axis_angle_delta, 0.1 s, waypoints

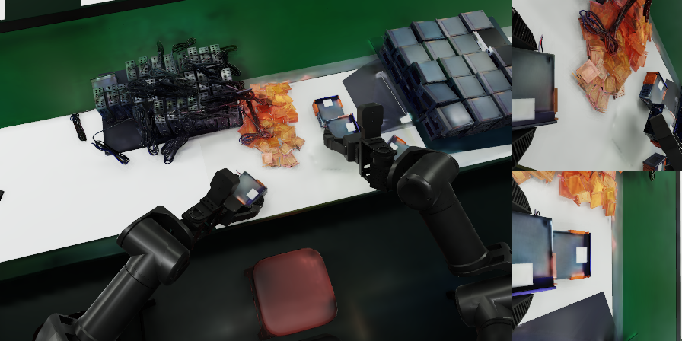R 631 -291 59, 79 0 -61, 0 -100 0, 81. L 532 -7 32, 44 -65 -61, -83 -56 0, 81. Camera 235 50 885, 37 -9 -92, -24 -97 0

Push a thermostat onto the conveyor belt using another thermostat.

right position: 0.3 -0.1 -2.4; rotation: -0.40 0.59 -0.70 0.7; gripper: 6.1
left position: -0.1 -0.1 -0.9; rotation: 0.07 0.88 -0.47 0.3; gripper: 6.2
